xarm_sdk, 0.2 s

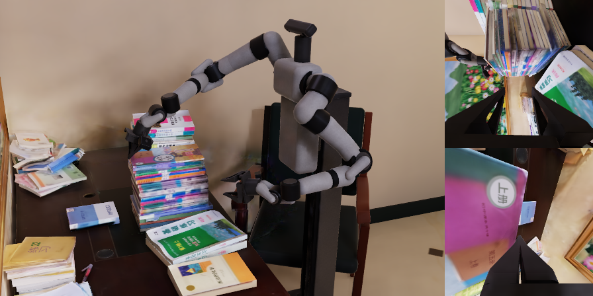R 610 -132 269, 45 -5 -89, 89 4 45, 0. L 320 100 198, 66 -72 -19, -12 15 -98, 50. Camera 922 1696 967, -33 -88 -34, -94 35 0
right.set_servo_cartesian([609.5, -132.3, 269.2, 153.4, 3.4, 90.6])
right.set_gripper_position(0)
left.set_servo_cartesian([320.0, 99.7, 198.2, -100.9, 0.8, -137.7])
left.set_gripper_position(468)

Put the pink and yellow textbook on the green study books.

right.set_servo_cartesian([594.8, -131.8, 267.7, 156.5, 3.2, 90.2])
left.set_servo_cartesian([315.1, 93.8, 194.9, -100.2, 0.0, -138.4])
left.set_gripper_position(472)
